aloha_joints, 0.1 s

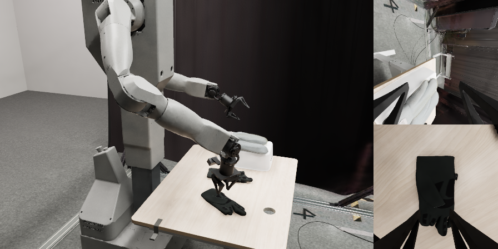R joints -41 -45 79 73 31 21 58, 496 -262 73, -14 10 -99, 60 80 0, 51. L joints -30 17 10 -108 109 3 -23, 441 384 203, 84 3 -54, 54 0 84, 89. Torso joints -208. Base. Camera 783 -1475 813, -33 88 -34, 94 35 0
[-0.517, 0.305, 0.178, -1.885, 1.908, 0.049, -0.397, 0.99, -0.712, -0.787, 1.383, 1.281, 0.537, 0.374, 1.016, 0.57, -0.208, 0.000, 0.000, 0.000]

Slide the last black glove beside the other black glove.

[-0.517, 0.305, 0.178, -1.885, 1.908, 0.049, -0.397, 1.00, -0.701, -0.777, 1.385, 1.256, 0.539, 0.369, 0.995, 0.58, -0.208, 0.000, 0.000, 0.000]
